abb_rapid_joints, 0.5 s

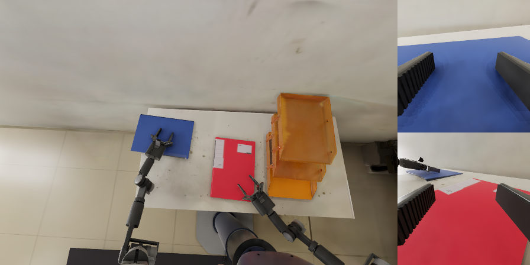R joints -108 72 45 -87 21 -26 -19, 328 -12 68, 78 62 -7, 62 -78 -1, 74. L joints -79 -76 96 -74 44 -19 -53, 606 440 18, 91 -31 -28, -32 -95 1, 74. Camera 265 226 1119, 29 2 -96, 4 -100 0
T_ROB_R: MoveAbsJ [-108.0,72.3,44.8,-86.8,21.1,-26.1,-19.1], vmax, fine, tool0;
T_ROB_R: g_MoveTo 74.0;
T_ROB_L: MoveAbsJ [-79.4,-75.8,95.8,-74.2,44.3,-18.8,-52.6], vmax, fine, tool0;
T_ROB_L: g_MoveTo 73.8;

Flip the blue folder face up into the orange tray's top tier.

T_ROB_R: g_MoveTo 74.8;
T_ROB_L: MoveAbsJ [-68.5,-72.7,86.0,-85.7,48.6,-21.3,-44.2], vmax, fine, tool0;
T_ROB_L: g_MoveTo 74.6;
